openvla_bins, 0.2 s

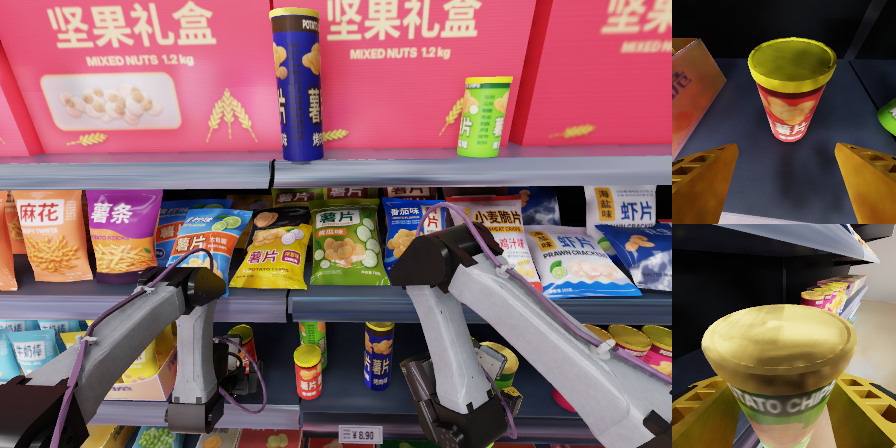R 299 300 609, 78 -10 62, 62 30 -73, 69. L -259 369 808, -4 10 99, 100 -2 4, 92. Camera 385, -2 -91 -40

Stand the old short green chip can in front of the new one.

128 128 128 128 128 128 160 135 134 114 120 128 129 254
